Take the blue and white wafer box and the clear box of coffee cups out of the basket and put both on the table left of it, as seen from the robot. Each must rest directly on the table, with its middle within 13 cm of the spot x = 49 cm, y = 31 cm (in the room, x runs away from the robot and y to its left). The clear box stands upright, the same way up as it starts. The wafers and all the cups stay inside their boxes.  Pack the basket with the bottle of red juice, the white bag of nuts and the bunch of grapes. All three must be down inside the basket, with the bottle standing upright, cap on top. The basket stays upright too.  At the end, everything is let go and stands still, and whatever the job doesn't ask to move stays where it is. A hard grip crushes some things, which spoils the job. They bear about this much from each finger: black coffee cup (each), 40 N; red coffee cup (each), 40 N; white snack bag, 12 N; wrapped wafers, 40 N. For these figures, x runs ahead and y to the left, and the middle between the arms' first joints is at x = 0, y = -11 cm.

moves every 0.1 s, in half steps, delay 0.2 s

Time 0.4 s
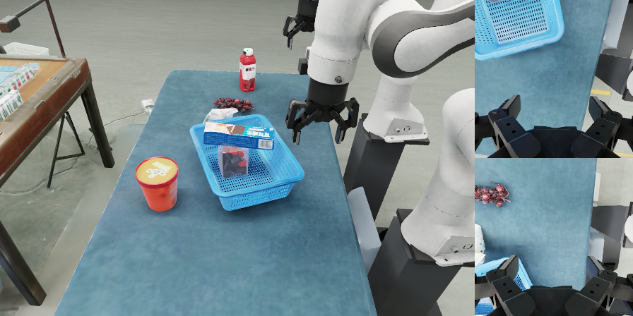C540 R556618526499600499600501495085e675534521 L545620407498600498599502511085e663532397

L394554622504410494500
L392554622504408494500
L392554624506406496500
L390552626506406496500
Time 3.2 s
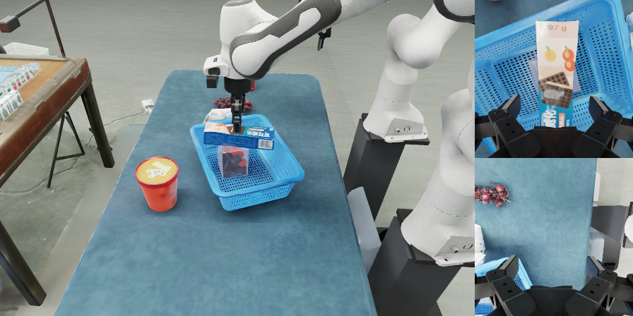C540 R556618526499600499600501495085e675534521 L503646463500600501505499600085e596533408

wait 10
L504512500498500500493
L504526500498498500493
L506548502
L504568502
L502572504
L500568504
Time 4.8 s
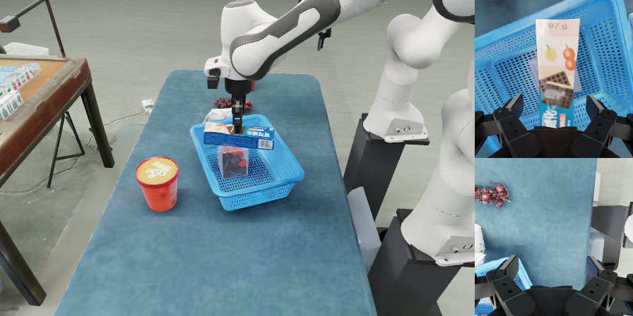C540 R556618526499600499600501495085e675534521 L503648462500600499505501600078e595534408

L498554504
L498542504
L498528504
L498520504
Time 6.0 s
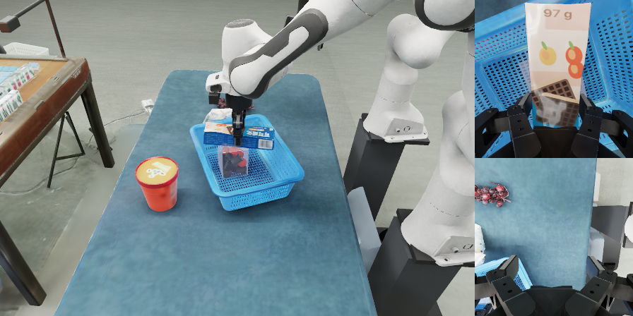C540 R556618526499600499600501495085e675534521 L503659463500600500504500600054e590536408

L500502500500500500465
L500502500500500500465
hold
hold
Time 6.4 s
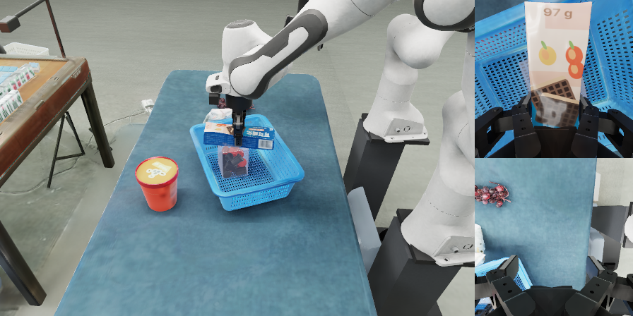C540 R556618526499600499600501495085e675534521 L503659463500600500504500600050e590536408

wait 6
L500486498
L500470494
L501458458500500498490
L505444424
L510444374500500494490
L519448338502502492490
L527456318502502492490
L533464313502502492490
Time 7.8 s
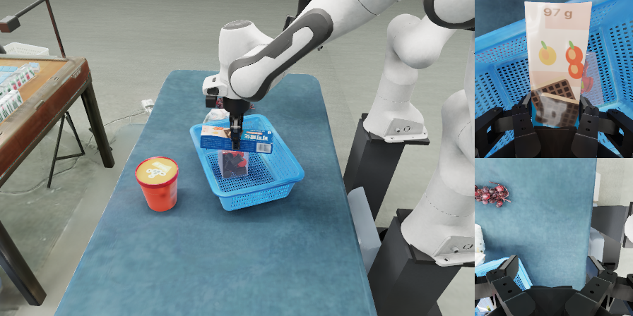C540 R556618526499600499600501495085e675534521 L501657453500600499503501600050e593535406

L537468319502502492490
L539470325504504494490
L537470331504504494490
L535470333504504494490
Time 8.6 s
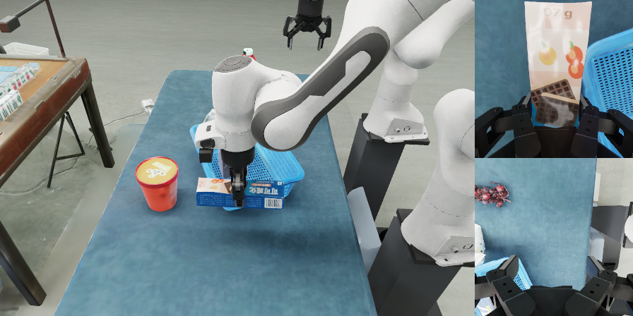C540 R556618526499600499600501495085e675534521 L505656397505600497502503600050e602530396

L511614448506504498490
L504634478506506498490
L498624496504506498490
L494604500502506498490
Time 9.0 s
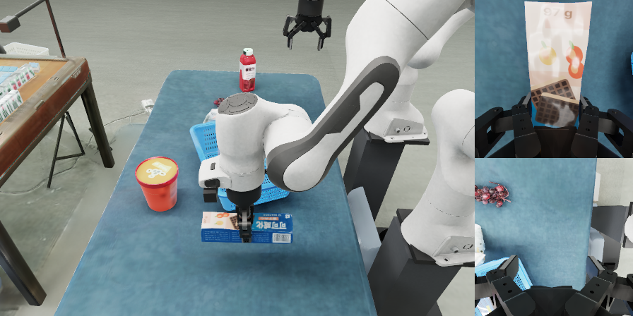C540 R556618526499600499600501495085e675534521 L508667381507600498501501600050e597533391

L490572498
L486546498
L482522498
L478508498
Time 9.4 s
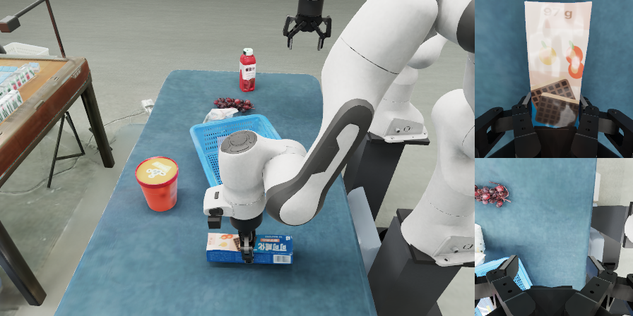C540 R556618526499600499600501495085e675534521 L510686381508600500504500600050e586539388

L478498496
L480496496
L480496496
L480496496
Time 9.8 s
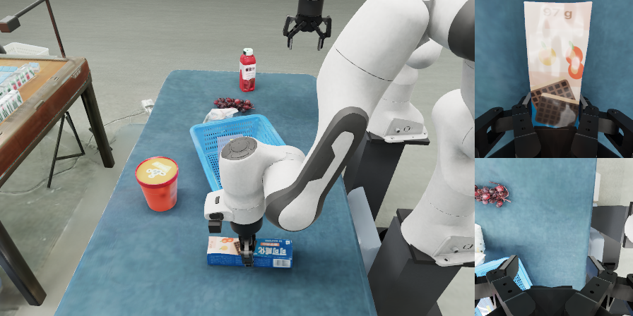C540 R556618526499600499600501495085e675534521 L510688381508600499504500600050e584541388

L480496496
L480496496
L482496498
L488496498
L496496500
hold
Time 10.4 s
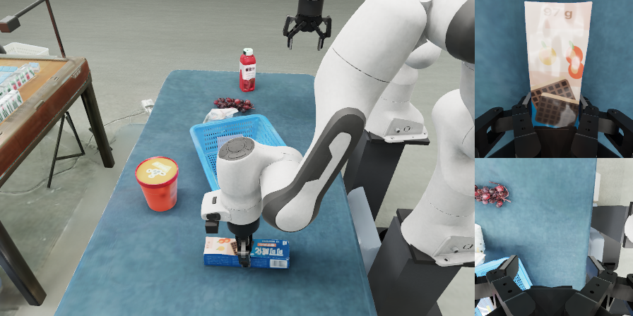C540 R556618526499600499600501495085e675534521 L508688381507600499504500600050e583541388

L504496500
L506496500
L506496500
L506496500
L506496500
L506498502
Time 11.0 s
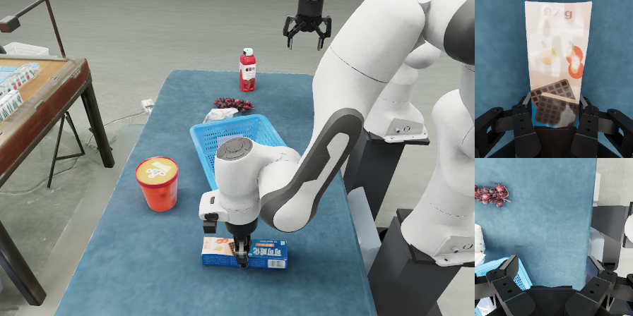C540 R556618526499600499600501495085e675534521 L507688381507600499504500600050e582542387

L506498502
L506498500
L506498500
L504498500
L504498500
L504498500
L504498500
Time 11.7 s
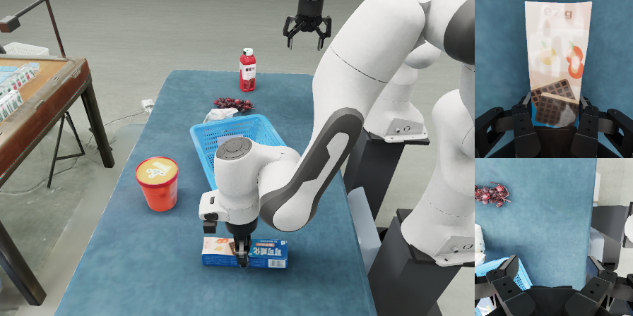C540 R556618526499600499600501495085e675534521 L507688381508600499504500600050e582542387

hold
hold
L502498500502500502536
L502498500502500502536
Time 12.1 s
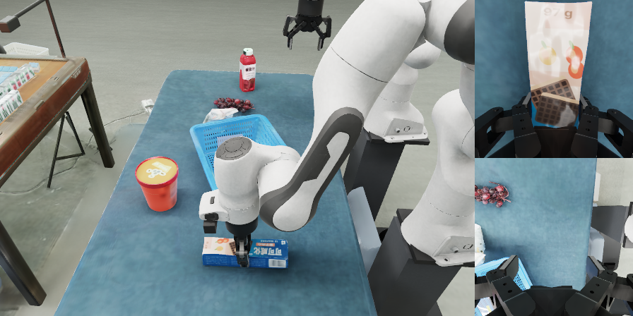C540 R556618526499600499600501495085e675534521 L508688381508600499504500600050e582541388

L502498500502500502536
L502496500502500502534
L500478500500500502525
L498462500502500502517
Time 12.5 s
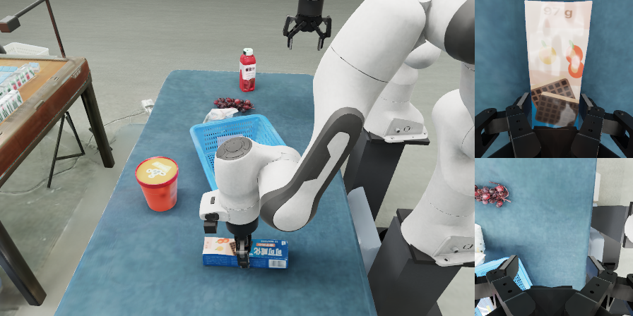C540 R556618526499600499600501495085e675534521 L508688381508600499504500600064e583541388

L498426506502500500509
L498394514
L497368546
L491352578504500502500
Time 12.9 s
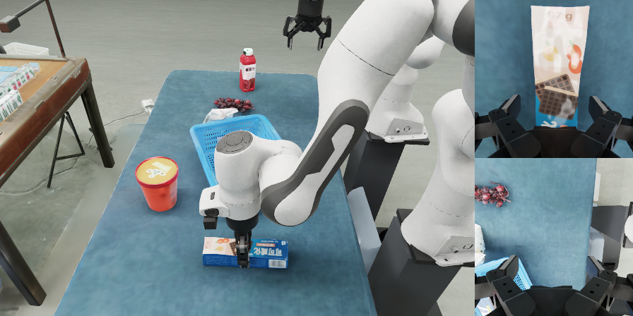C540 R556618526499600499600501495085e675534521 L508684380508600499504501600085e585540388

L488368622510492506500
L486390652516484508500
L485428674518480508500
L487458680518478506500
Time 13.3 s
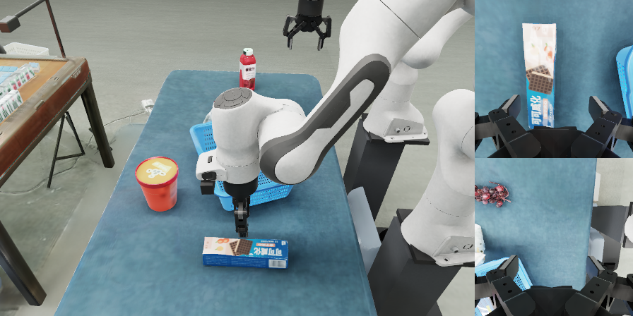C540 R556618526499600499600501495085e675534521 L507665388507600500503500600085e597532393

L485486682518476504500
L483500684518476504500
L475504682518476506500
L467506683518478508500
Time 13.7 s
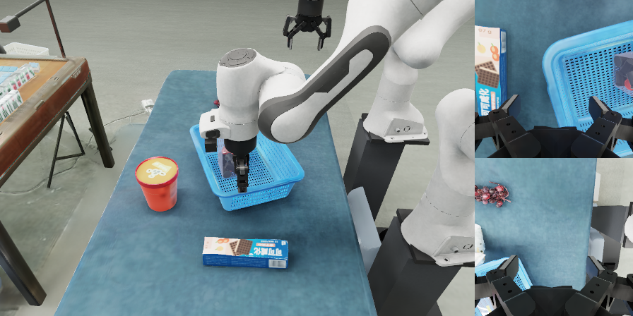C540 R556618526499600499600501495085e675534521 L505654414503600508494492600085e604530399

L463510669518480508500
L459514657518480506500
L458518631516482504500
L460522611516484502500
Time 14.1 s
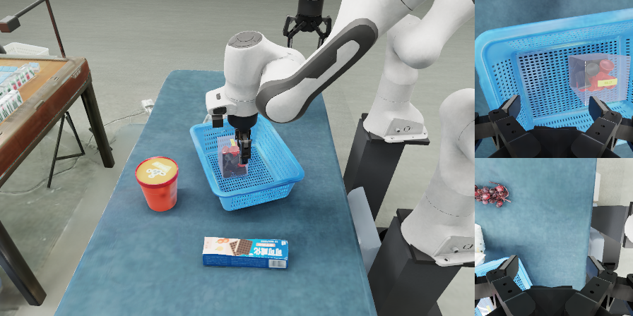C540 R556618526499600499600501495085e675534521 L505653442498599515485485598085e603530404

L463526581512488502500
L467530557510490500500
L469524537508494500500
L470518526506494500500
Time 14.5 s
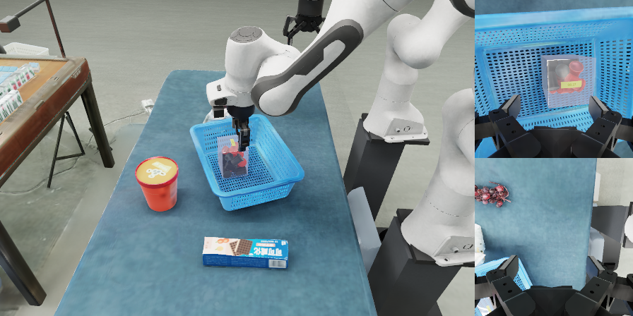C540 R556618526499600499600501495085e675534521 L503655455496598519480481596085e599532406

L472512524506496502500
L474510522506496502500
L476510522506496502500
L476510522506496500500
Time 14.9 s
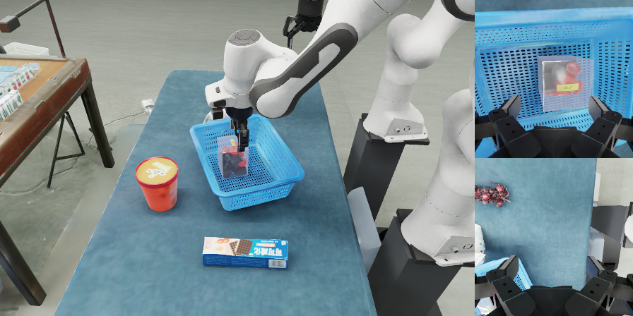C540 R556618526499600499600501495085e675534521 L502656457496598520479480596085e597533406

L480510520506496500500
L486508516
L492506510
L498500504
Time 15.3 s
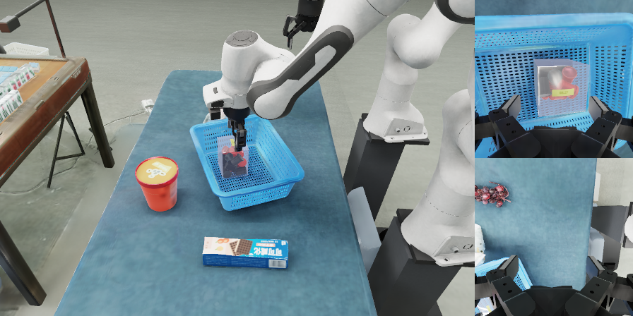C540 R556618526499600499600501495085e675534521 L500657458495598521478478595085e595534406

hold
L502494498
L504494498
L504496498
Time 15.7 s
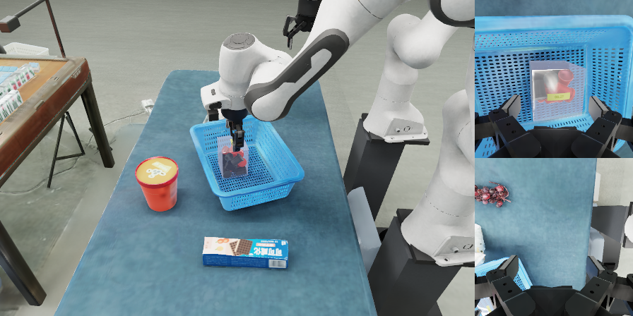C540 R556618526499600499600501495085e675534521 L499658460495597522477477595085e593535407

L504496496
L504496496
L504496496
L504496496
L504496496
L504498496
L506498496
L506500496
L506502496
L506502496
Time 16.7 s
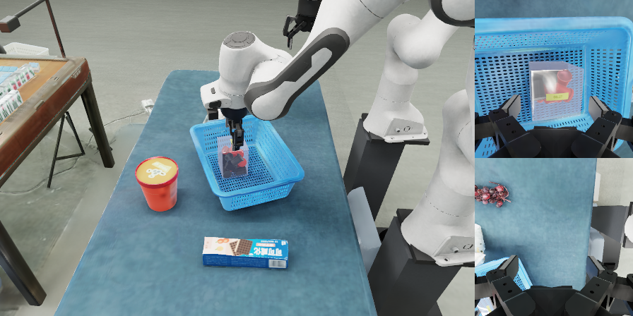C540 R556618526499600499600501495085e675534521 L499657460494597523477477595085e593535407

L506502496
L504500498
hold
hold
hold
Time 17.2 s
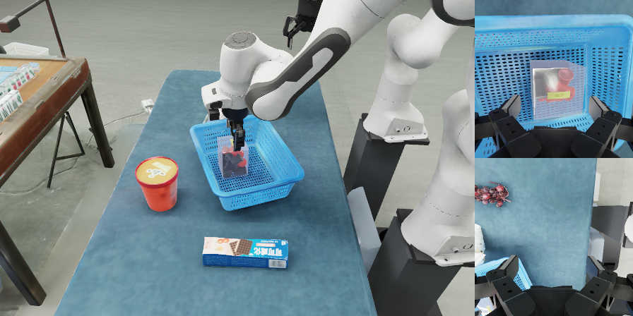C540 R556618526499600499600501495085e675534521 L499657459495597522477477595085e594534407

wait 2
L500514500
L500526502
L498538504
L494546508
L488546520
L482542530
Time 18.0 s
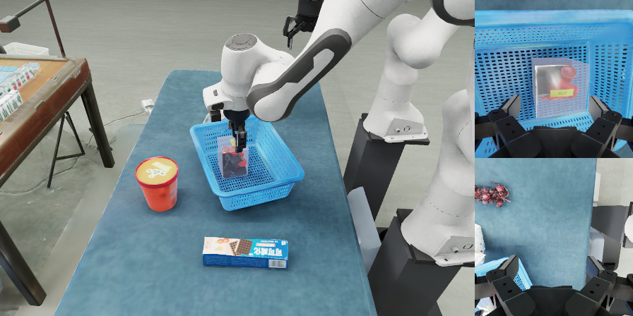C540 R556618526499600499600501495085e675534521 L501659459496598522477478595085e594534407

L479536538
L475530540498500502500
L473530532494500502500
L470534522490500502500
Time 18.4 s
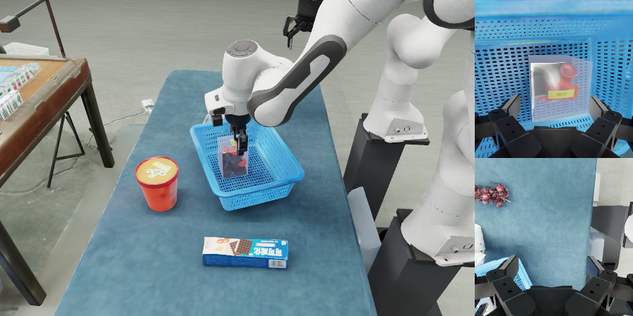C540 R556618526499600499600501495085e675534521 L502663461496597522477478595085e591536408

L470534512486500502500
L472532508484500500500
L474528506484500498500
L476524506484500498500
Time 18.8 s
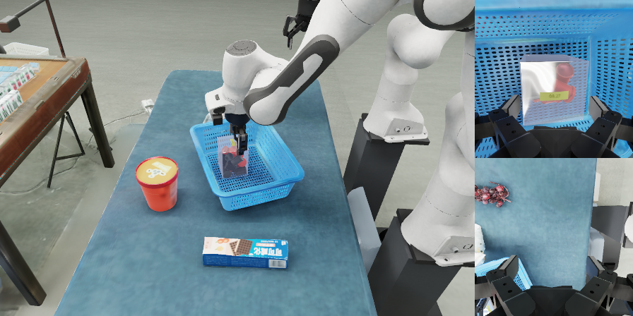C540 R556618526499600499600501495085e675534521 L502665464497598518476481595085e589537409

L476522504482502496500
L476524504482502496500
L476524504480502496500
L476526504480500498500
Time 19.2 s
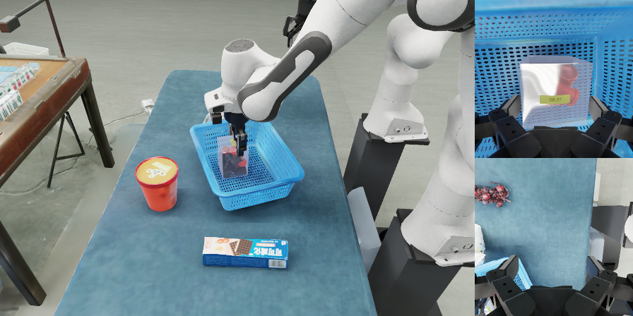C540 R556618526499600499600501495085e675534521 L501667463498599512476488596085e588538411

L476524504482500498500
L476524504484500498500
L476522504488502500500
L476520502492502500500
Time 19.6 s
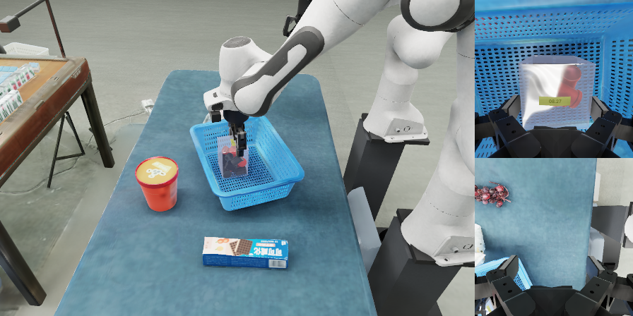C540 R556618526499600499600501495085e675534521 L502668463500600504476496597085e587539413

L476518502494502502500
L476516502494500502500
L476516502494500502500
L478516504494502502500
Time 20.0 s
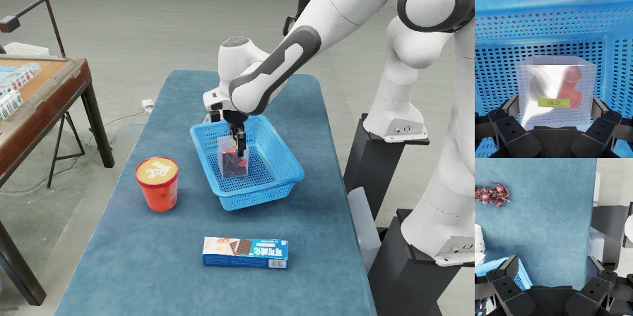C540 R556618526499600499600501495085e675534521 L501669463501600503476498597085e586540414

L480516506
L486512506
L492508504498500500481
L496502500500500500481
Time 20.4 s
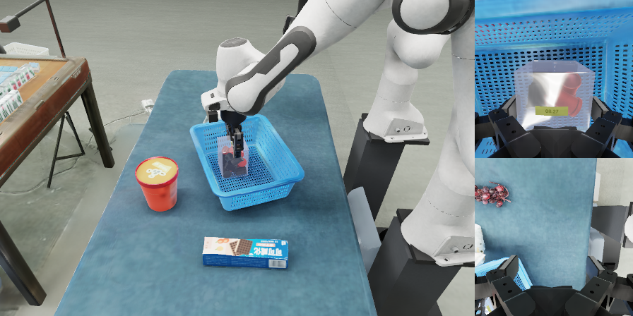C540 R556618526499600499600501495085e675534521 L500670463500600501477499597085e585541415

L500496498500500500485
L502496498500500500488
L504496498500500500488
L504496498500500500488
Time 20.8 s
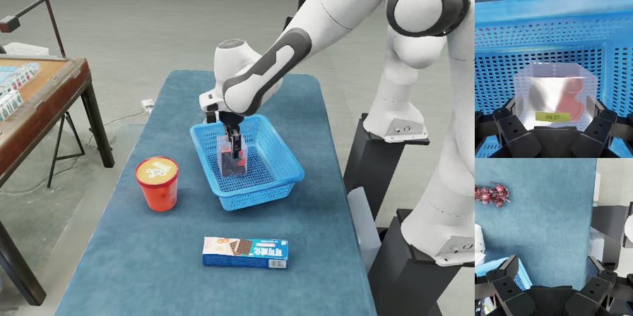C540 R556618526499600499600501495085e675534521 L498672464500600500477500597079e583543416

L504496498
L504496498
L504496498
L504496498
L504496498
L504496498
L504496498
L504496498
L502496498
L502496498
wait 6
L500484500
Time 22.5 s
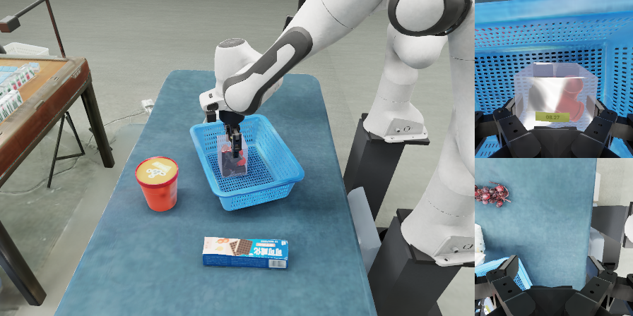C540 R556618526499600499600501495085e675534521 L498671464500600500477500597078e583542415

L500466500
L500426492
L502392484
L505370448
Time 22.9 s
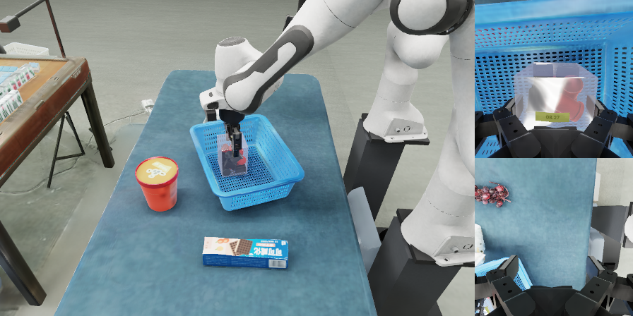C540 R556618526499600499600501495085e675534521 L499670464500600499477501597078e584542415

L507360416
L512382374
L517408344
L523444328506502498490
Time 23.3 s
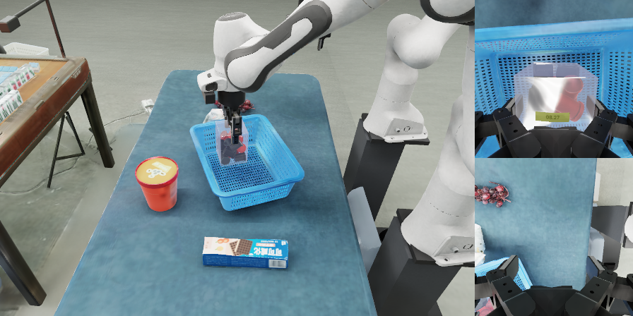C540 R556618526499600499600501495085e675534521 L498651456499600498476502597078e594535411

L527468326506502498490
L527488328506504498490
L527496332506504498490
L523500334506504498490
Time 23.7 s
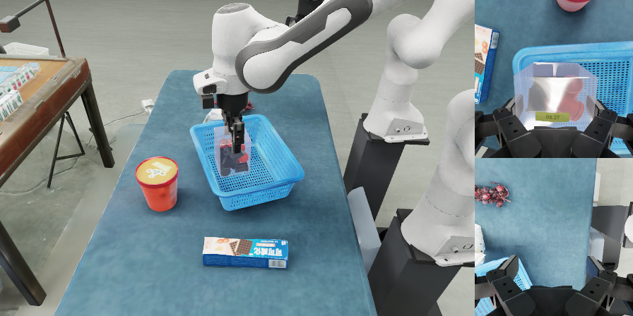C540 R556618526499600499600501495085e675534521 L499641429499600498475502597078e605529404

L519500334506504500490
L515502334506504502490
L511504334506504502490
L509514336506504504490
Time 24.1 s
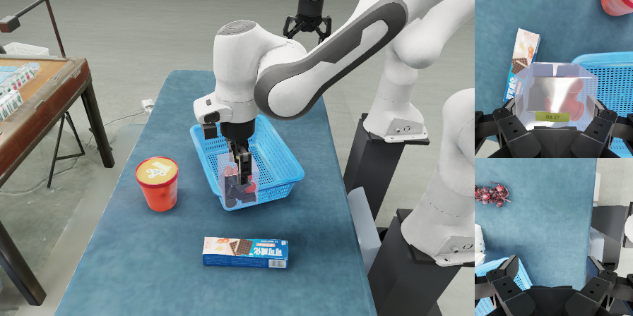C540 R556618526499600499600501495085e675534521 L503641401501600498475503597078e610528398

L505524336504504504490
L501550344504504504490
L498576350504504504490
L490608382504504504490
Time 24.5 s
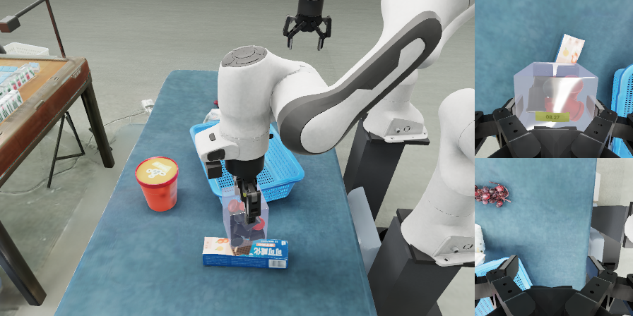C540 R556618526499600499600501495085e675534521 L507642374502600498475502597078e611528394

L485632410504504502490
L479634448502506502490
L476626474
L474600490
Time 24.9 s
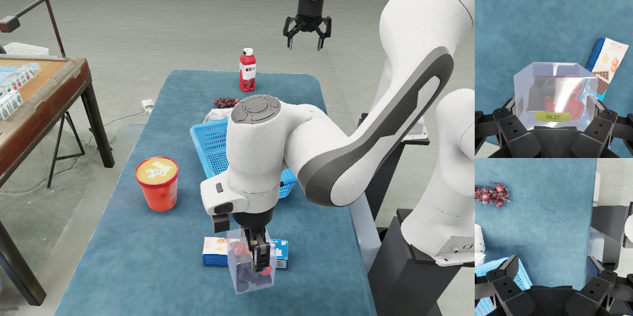C540 R556618526499600499600501495085e675534521 L510654356501600499475501597078e605530390

L474576496
L476552498
L476538498
L476526498
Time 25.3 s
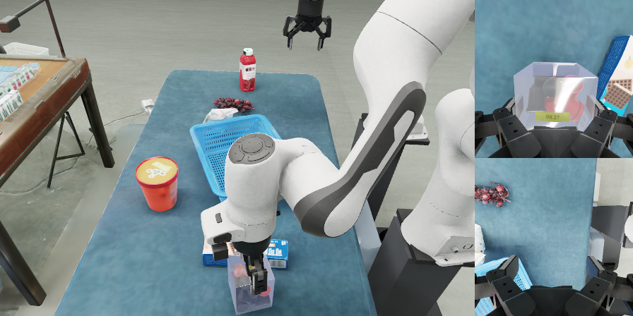C540 R556618526499600499600501495085e675534521 L510668354502600499476502597078e595534388

L476520498
L478516498
L478514498
L478514498
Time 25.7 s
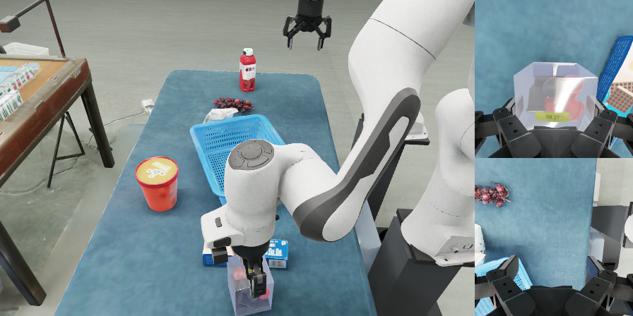C540 R556618526499600499600501495085e675534521 L509670354502600499476502597078e593535388

L478514498
L480514498
L484512496
L488506494
L492502494
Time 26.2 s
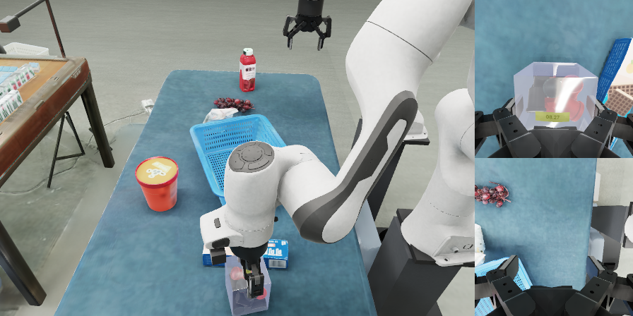C540 R556618526499600499600501495085e675534521 L508671354500600500477500597078e592535388

L496498496
L500496500
L502496502
L504496504
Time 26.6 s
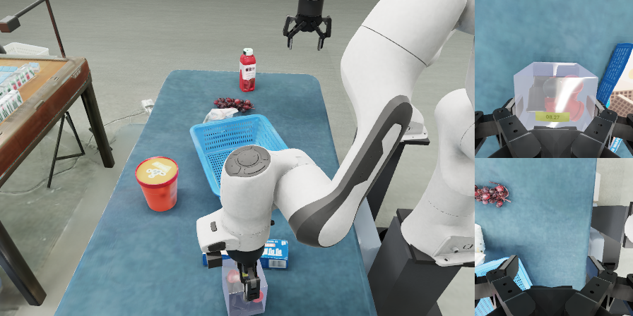C540 R556618526499600499600501495085e675534521 L506672353500600500477500597078e591536387

L504498504
L504498502
L504498502
L504498502
L504498502
L504498502
L504498502
L504498502
L504498502
L504498502
L504498502
R484506500496496500500 L504496502502498500514
R468514503490492502500 L504496502500498500507
R432528503478482504500 L502496500500500500507
R400540504468472507500 L502496500
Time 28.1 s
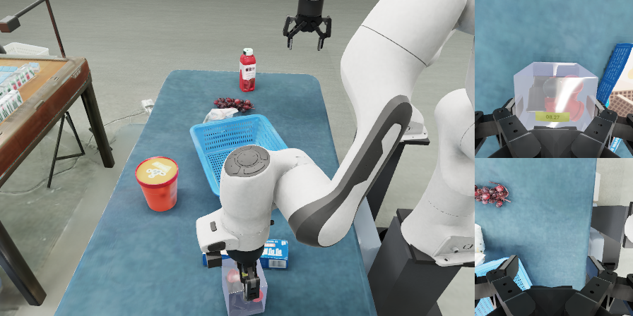C540 R556618526499600499600501496085e674533521 L506672353500600500477500597082e591536387

R364556506458464507500 L504482500
R338568509452458507500 L504468500
R320576513450454507500 L504446500
R310580517450452507500 L502430498
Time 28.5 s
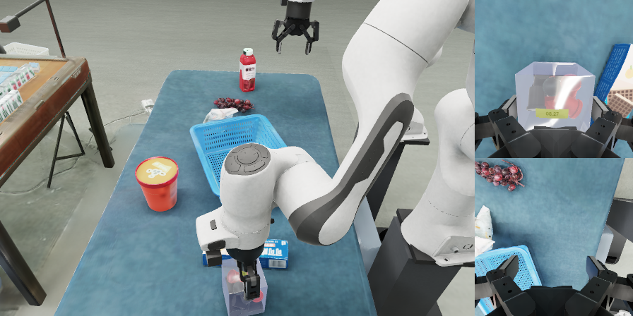C540 R547622526496599486600505506085e666530524 L506671353500600500477500597085e591536388

R302584519452452509500 L506400496
R302584519452450509500 L508376494
R304586513452446509500 L532354489
R306590511450444509500 L556338489
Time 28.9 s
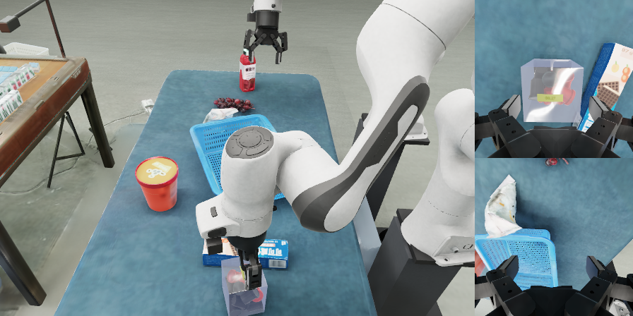C540 R522633527498589455595516527085e629527529 L507661355499600502477498597085e599532389

R314598503446442511500 L598356486
R324608497442440511500 L632378488494498500500
R356614478456454509500 L652422490
R383616466472470506500 L660454491
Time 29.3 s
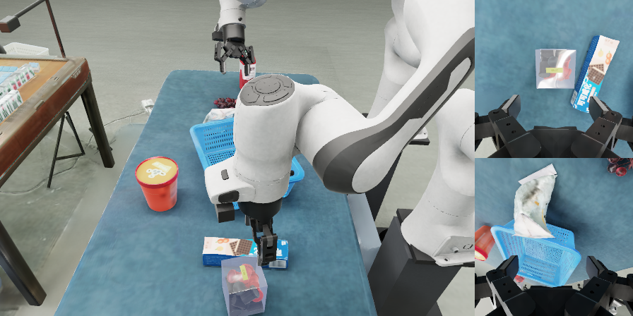C540 R498644527508575434585530544085e593540529 L514638354500600502478498597085e616527391

R423594453486482504500 L642478494
R457568445492488504500 L620490494
R477536456494492504500 L586496495
R486518470496496504500 L560498493
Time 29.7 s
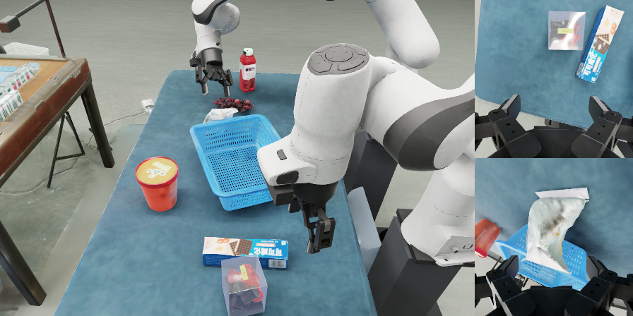C540 R485661524516566426578537550085e572560533 L532630353500600502476498597085e636525394

R488506488 L534500489494502500500
R486502496498500506500 L518502488494502498500
R486502498500500506500 L510504486494502498500
R488502500 L506504484494502498500
